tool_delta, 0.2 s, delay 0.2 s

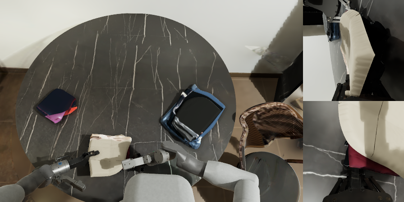R -74 1214 287, -59 81 4, -27 -24 93, 16. L -249 1174 323, 80 38 47, -28 92 -27, 33. Camera 1240, 2 88 47, 100 -2 0

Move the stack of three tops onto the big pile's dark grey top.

R502499501493503506501 L500500500500500500494
